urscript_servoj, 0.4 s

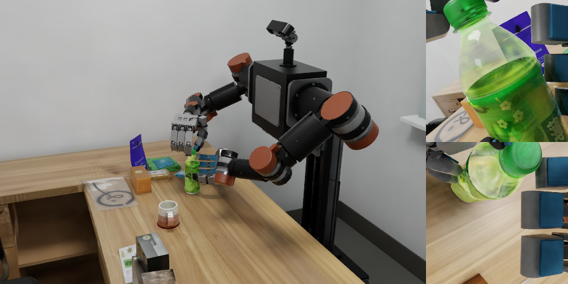R joints 152 -70 5 92 -16 -6 -104, 398 -85 192, 0 0 -100, -85 -53 0, 9, tips -98 -69 134, -94 -103 131, -56 -98 107, -31 -113 103. L joints -135 -103 -17 50 -96 -43 -14, 389 -87 96, 95 -30 -1, -30 -95 0, 37, tips -102 59 139, -109 131 141, -72 131 133, -33 120 109. Camera 936 1681 914, -32 -88 -34, -94 34 0
servoj([2.6491, -1.2158, 0.0847, 1.5975, -0.2788, -0.1098, -1.8116]) # right
rq_move(238) # right
set_thumb([-0.098, -0.069, 0.134]) # right
set_index([-0.094, -0.103, 0.131]) # right
set_middle([-0.056, -0.098, 0.107]) # right
set_ring([-0.031, -0.113, 0.103]) # right
servoj([-2.3593, -1.7917, -0.2910, 0.8672, -1.6772, -0.7521, -0.2436]) # left
rq_move(190) # left
set_thumb([-0.102, 0.059, 0.139]) # left
set_index([-0.109, 0.131, 0.141]) # left
set_middle([-0.072, 0.131, 0.133]) # left
set_ring([-0.033, 0.120, 0.109]) # left

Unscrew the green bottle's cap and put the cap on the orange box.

servoj([2.7684, -1.2505, 0.0281, 1.3053, -0.1660, 0.4134, -1.8566]) # right
rq_move(240) # right
rq_move(197) # left
set_middle([-0.073, 0.131, 0.134]) # left
